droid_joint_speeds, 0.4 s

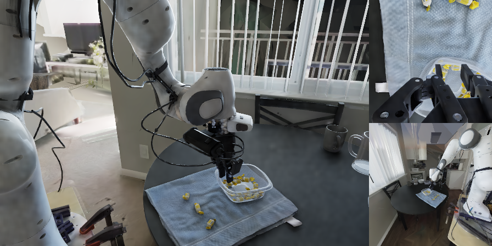R joints 7 17 -10 -136 -5 158 4, 535 -45 121, 10 -10 -99, 3 99 -10, 30. Camera 62 -502 602, 51 75 -42, 82 -57 0

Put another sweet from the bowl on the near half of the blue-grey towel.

[0.19, 0.18, -0.11, 0.27, -0.05, -0.10, 0.38, 0.65]
